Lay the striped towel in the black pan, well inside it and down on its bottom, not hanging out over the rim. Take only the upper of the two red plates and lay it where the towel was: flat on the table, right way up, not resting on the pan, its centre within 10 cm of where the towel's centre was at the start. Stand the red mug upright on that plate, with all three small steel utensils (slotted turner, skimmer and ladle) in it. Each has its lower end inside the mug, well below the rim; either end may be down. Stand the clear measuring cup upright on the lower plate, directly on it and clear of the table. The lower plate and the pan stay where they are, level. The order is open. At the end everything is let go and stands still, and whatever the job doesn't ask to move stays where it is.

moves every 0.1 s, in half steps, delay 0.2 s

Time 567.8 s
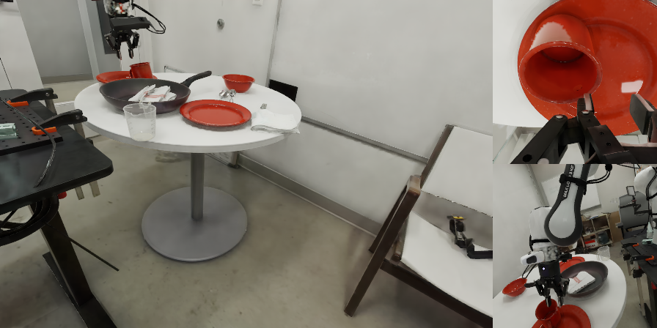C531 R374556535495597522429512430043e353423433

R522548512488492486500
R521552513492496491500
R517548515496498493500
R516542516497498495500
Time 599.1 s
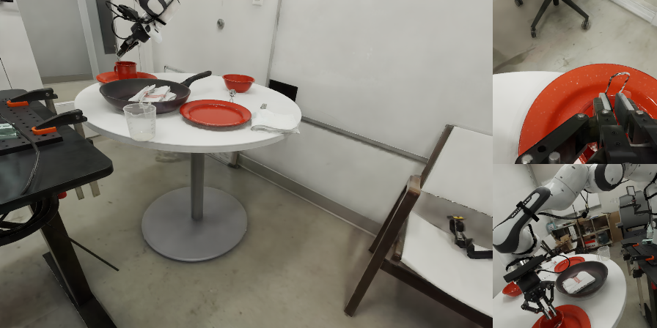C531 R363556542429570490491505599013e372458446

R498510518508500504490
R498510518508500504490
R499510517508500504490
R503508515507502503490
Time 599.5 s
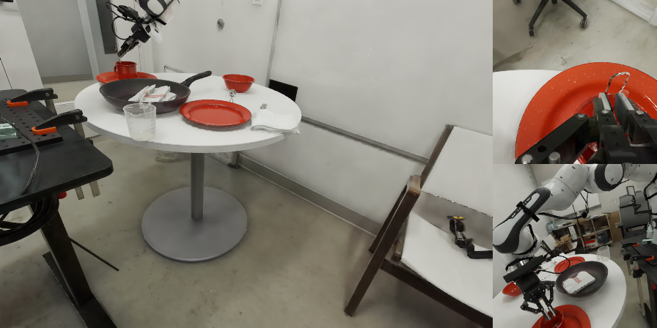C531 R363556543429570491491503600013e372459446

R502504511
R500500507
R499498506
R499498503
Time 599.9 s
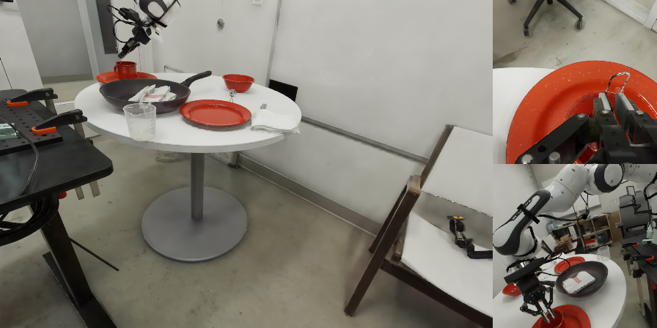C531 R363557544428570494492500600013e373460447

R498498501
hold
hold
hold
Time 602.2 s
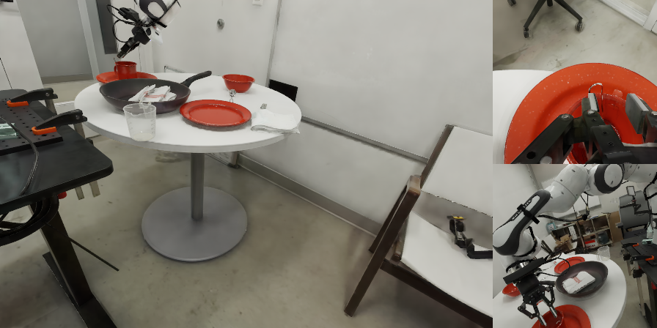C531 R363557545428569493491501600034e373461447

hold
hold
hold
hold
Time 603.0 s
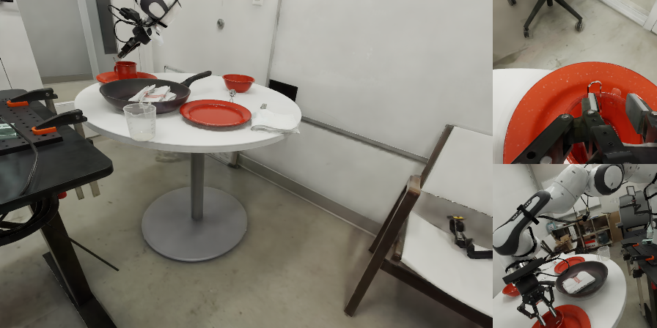C531 R363557545428569493491501600034e374461446

R539378498
R557394488513494491500
R572426478523488487500
R567462470524484486500
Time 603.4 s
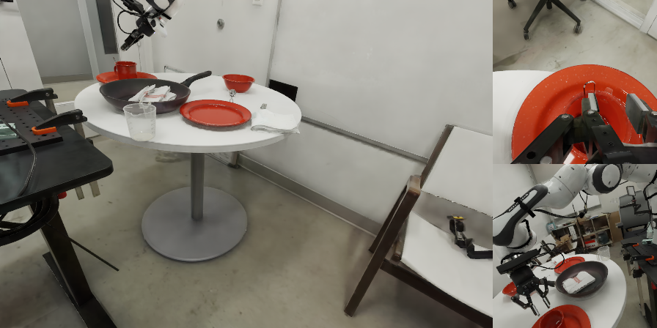C531 R370544547428569495491498600034e376458445

R570496461527482487500
R574518460532480483500
R567522463531482484500
R570522461531480482500
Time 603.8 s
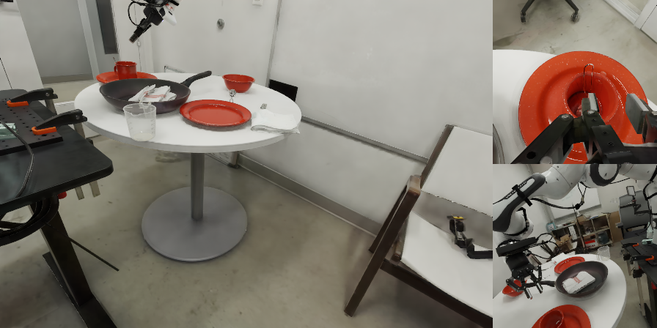C531 R382540545433574499484487598034e378451443

R574518460533478481500
R567512463529480483500
R570512461531478482500
R574514460532476479500
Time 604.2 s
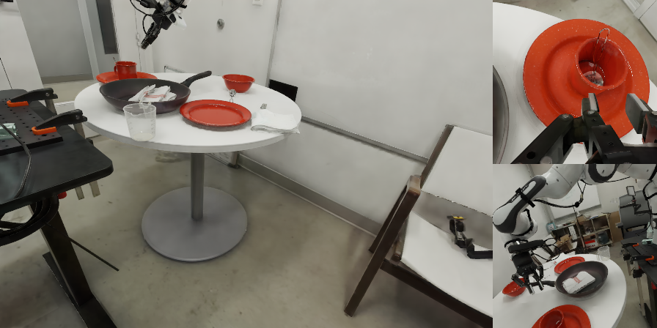C531 R393544542439579504474475593034e380448441

R567512463528478481500
R568514462529478478500
R573514461531476477500
R564512462526478478500
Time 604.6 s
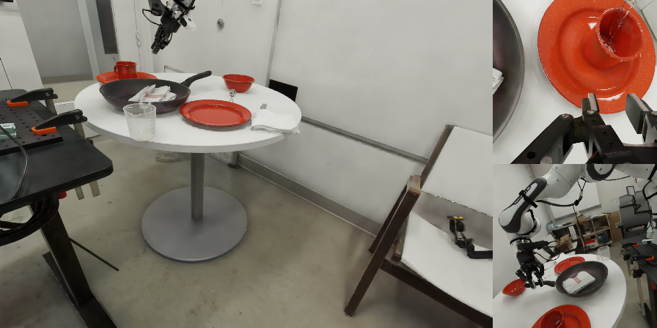C531 R405547539444583510463465586034e382445439

R569512459528476477500
R573514458529474476500
R564512460526476478500
R568512457525474476500
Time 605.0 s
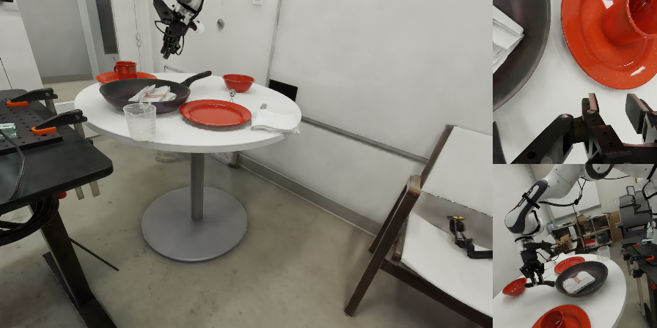C531 R417550536451586516451458576034e384444437

R572512460527474475500
R562510463525476476500
R567512463524474474500
R569512463526472473500
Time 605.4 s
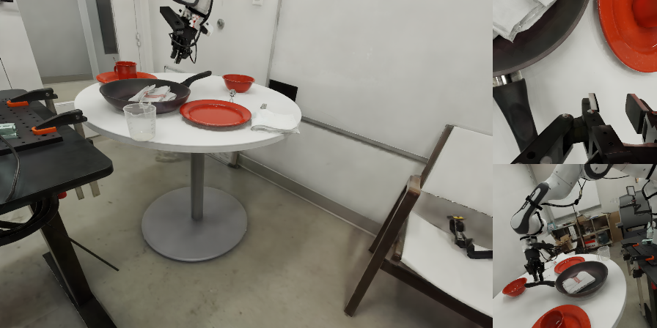C531 R429553533458588522439455566034e387443435

R560510467522476476500e520472472
R564512467524474474500
R569514466526472473500
R560512467521474474500
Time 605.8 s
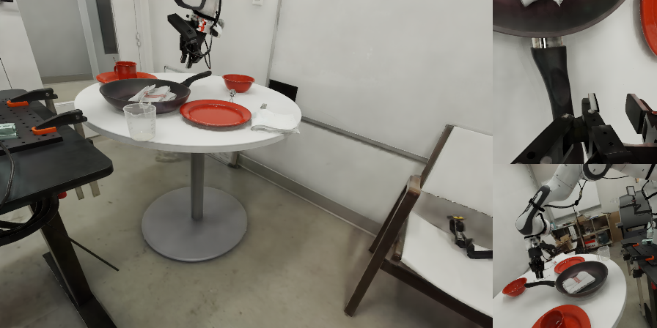C531 R441556530466590527428456554034e391443433

R564514467522474471500
R568516469522472468500
R559516473520474472500
R564520474520474472500
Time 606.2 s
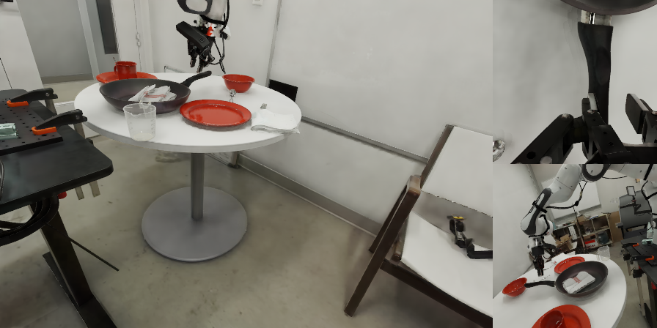C531 R453558526473590534418460541034e395443430

R572522474521472469500
R565522478519476471500
R570522479521474469500
R575522483522474468500
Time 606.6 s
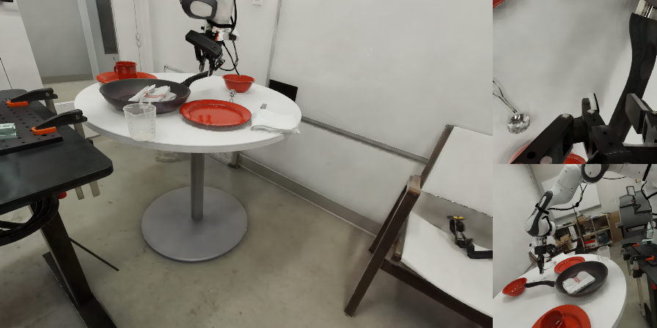C531 R464560522480590538409468528034e399445428

R569518488521476469500
R574520489519476468500
R582520489520474465500
R572518493518476469500
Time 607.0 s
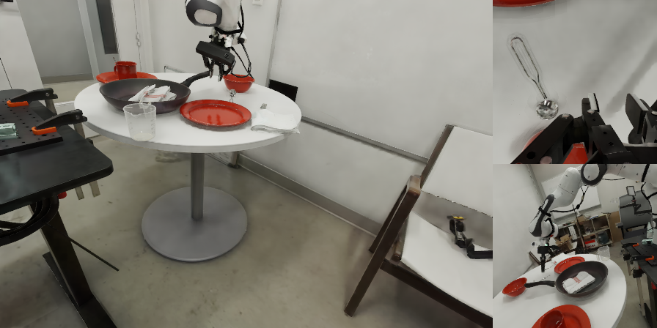C531 R475563518487589543404478516034e403448425

R572530493518478469500
R569538495516480470500
R561542498514482471500
R544532502512486478500
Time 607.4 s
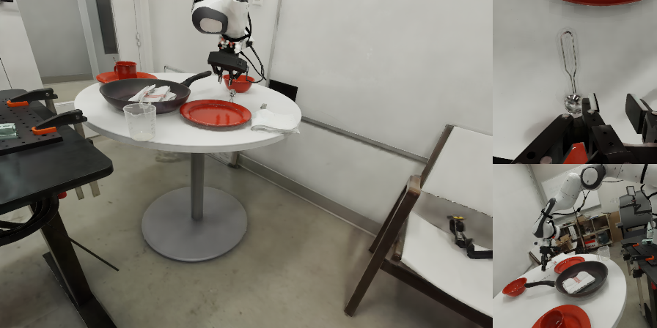C531 R485567515493587548401490504034e408452422

R527532508511490483500
R515530512508492487500
R509530513505494489500
R506530513505496489500
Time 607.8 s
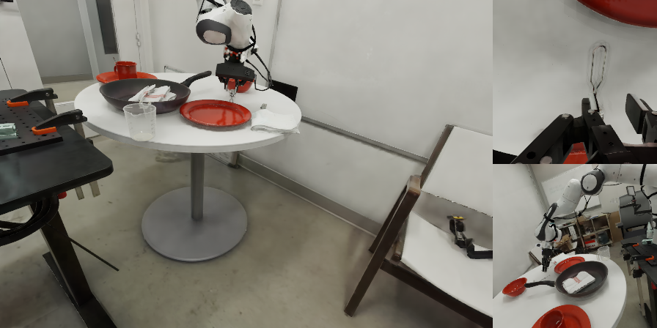C531 R490572514496586551400495500034e411458421

R507526510505498489500
R507522510503498491500
R506520508503496491500
R506518508503496491500
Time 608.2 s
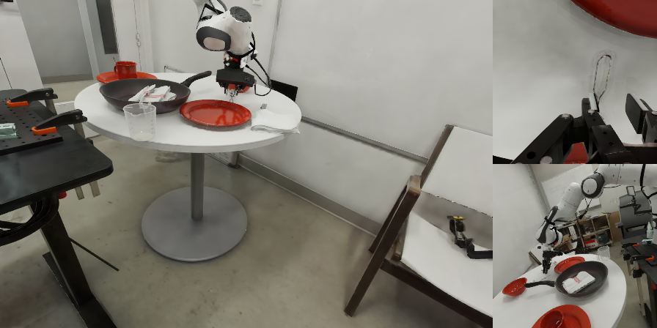C531 R490577514496586551400496499034e411462421

R506516508503496491500
R506512508503496491500
R506506508503496491500
R504502507503496491500
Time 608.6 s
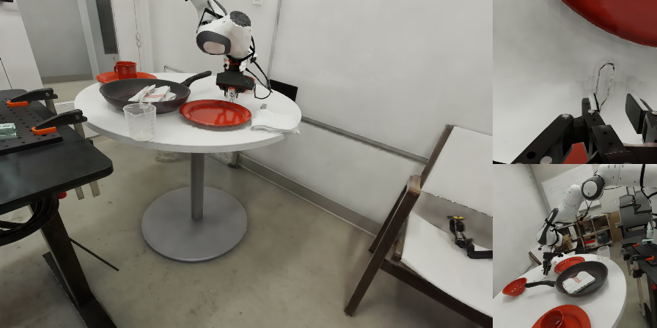C531 R490579514496586551400496499034e411464422

R504500507503496491500
R503500505503498491500
R501500504503498493500
hold
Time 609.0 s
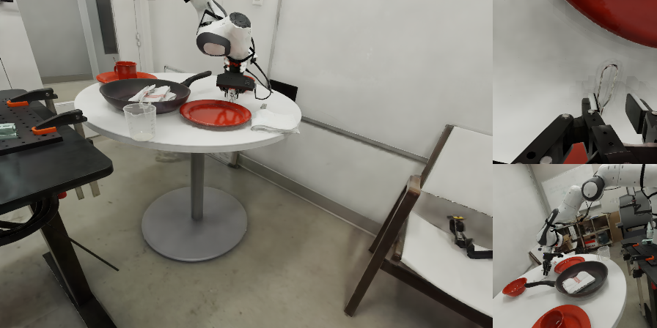C531 R491579515498585552400498498034e412465422

hold
R498500497
R497500495
R497500495
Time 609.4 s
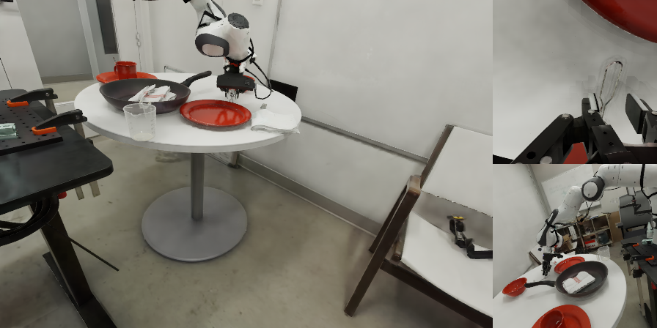C531 R491580516499585553400500498034e411466422

R495500496
R496498498
R496498498
R499496498
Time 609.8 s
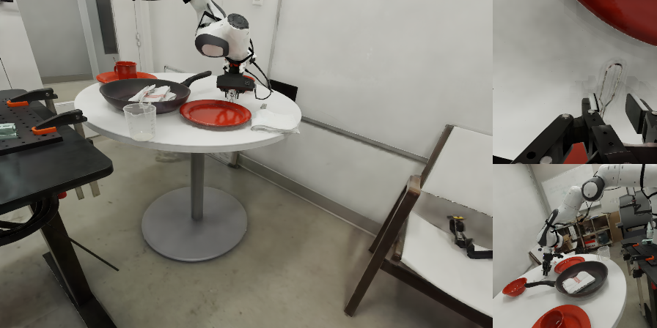C531 R491580515499585553400500498034e411465422

R499496498
R499496498
R499496498
R499496498
R497496499
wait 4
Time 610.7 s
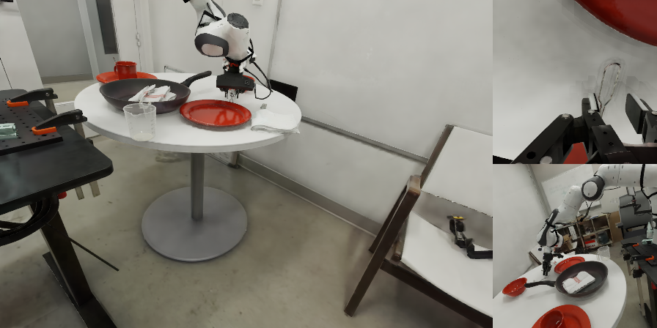C531 R491580515499585553400500498034e411465422

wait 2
R503508498
R505512497
R505518497
R505520497
R504522499
R504522502
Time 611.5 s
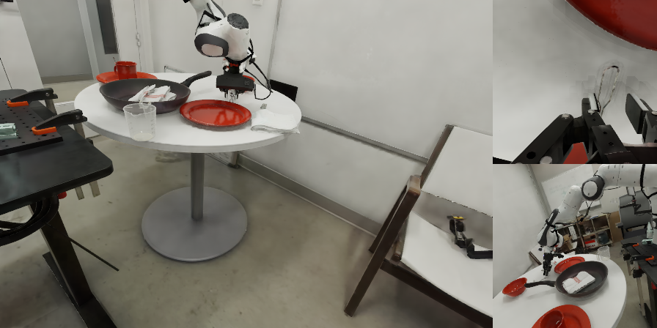C531 R491580514499585552400500498034e412465422

R505522504
R506522506
R509522506
R510520508
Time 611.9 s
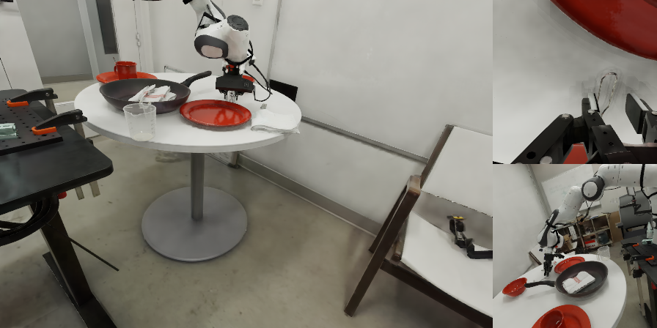C531 R490582514498585552400499498034e412465422

R510516508
R513514508
R514512510
R514512510
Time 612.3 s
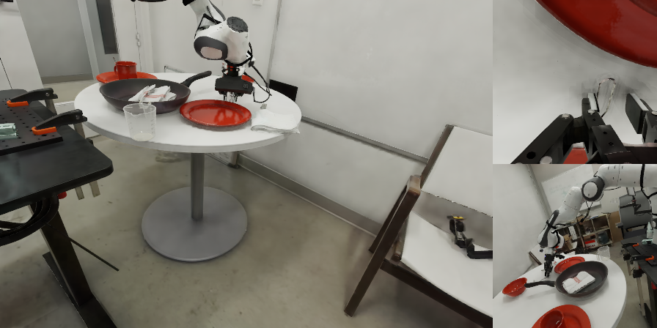C531 R490583513498586552400499498034e412466422

R514510510
R511508509
R509508506
R506508506
R505508504
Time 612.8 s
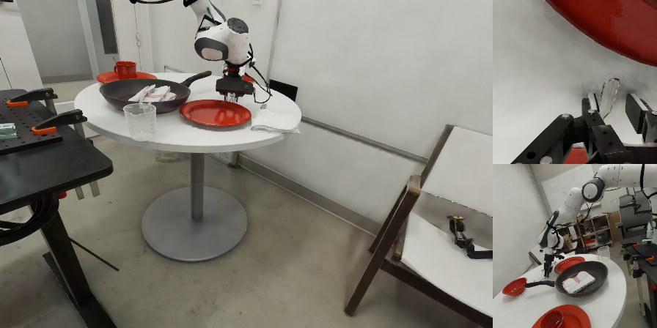C531 R491583514498585552400499498034e412467422

R504508502
R500508500
R500508500
R499508498
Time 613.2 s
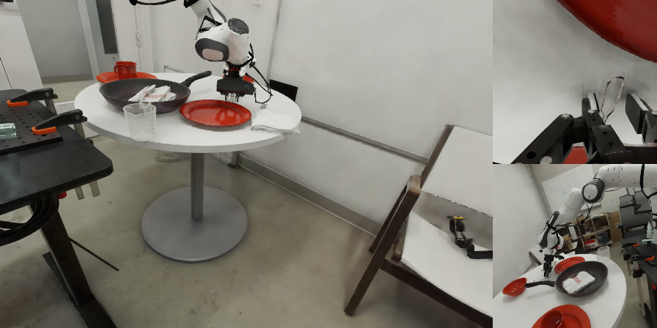C531 R492583515499585553400500498034e412468422

R499508498
R499508498
R498508497
R496508498
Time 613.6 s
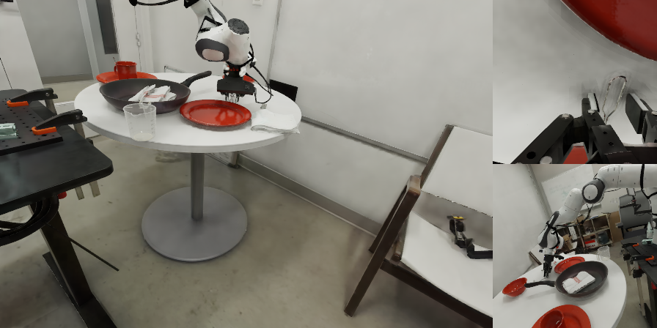C531 R492583515499585553400500498034e412469422

R496508498
R496508498500500500466
R496508498500500500466
R495504496498500501469
R493500493498500501479
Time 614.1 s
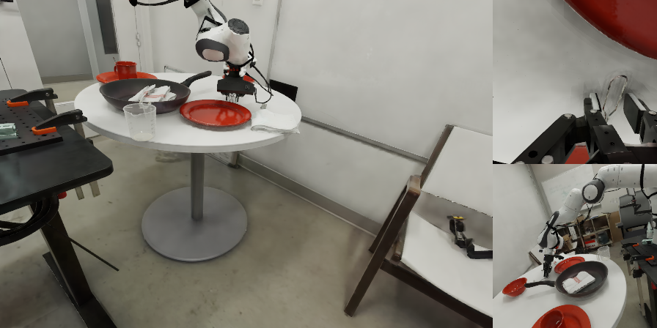C531 R492583515499585553400500498021e412469422

R492494491498500501487
R492494491498500501487
R492494491498500501487
R492494491
R492494491
R492494491
R492494491
R492494491
R493494493
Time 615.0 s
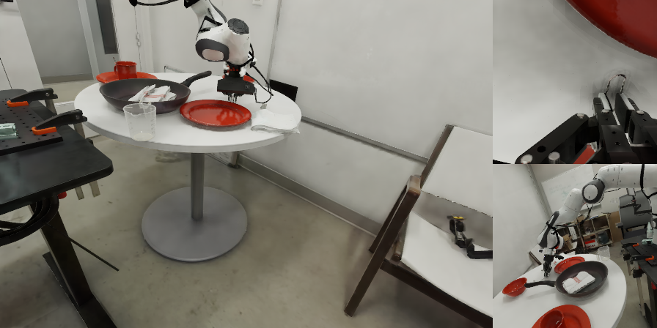C531 R492583515499585553400500498013e412468422

R495494496
R497494499
R501494502
R503494505
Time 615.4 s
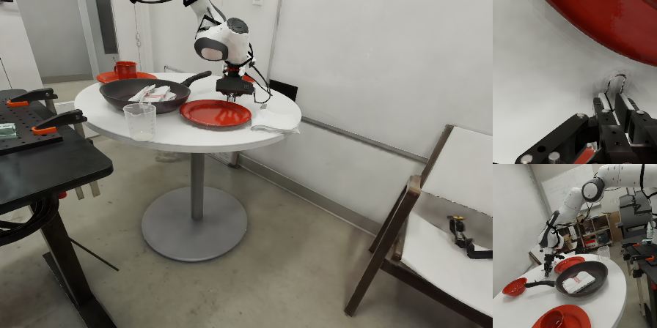C531 R491583514499585553400499498013e412467421

R503494505
R504494507
R504494507
R504494507
R503496505
R503498505
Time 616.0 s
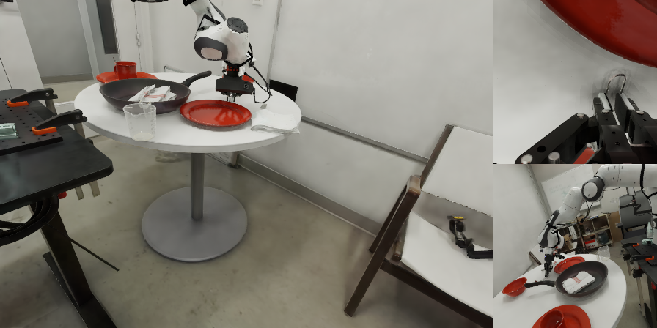C531 R491582514499585553400500498013e412466421

R502500503
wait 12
R500470500
R499436498
R493402497
R486376493
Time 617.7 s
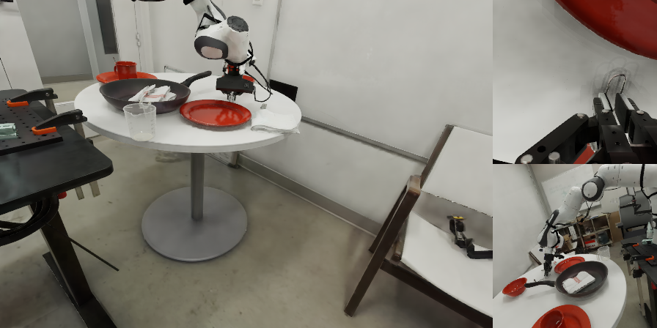C531 R492580515499585553400500498013e412464421

R453362491493506514490
R422360487488512525490
R395362486482518534490
R378366483477522537490
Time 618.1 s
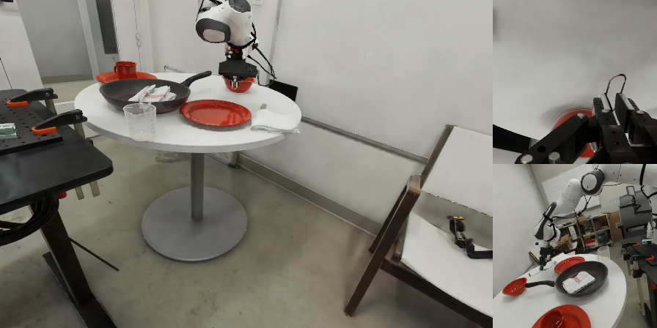C531 R491562519499583555400499500013e409453421

R364378480470526542490
R357390477467528544490
R366416472467528541490
R378440468469528537490
